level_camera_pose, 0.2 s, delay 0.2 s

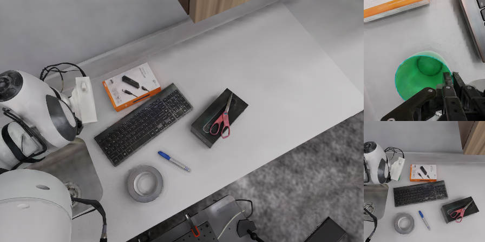R -347 697 236, -3 99 14, 23 14 -96, 4. Camera 776, 0 95 32, 100 0 0
R413674309497599514523514404004

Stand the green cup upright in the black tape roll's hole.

R422661298500599514498514401000
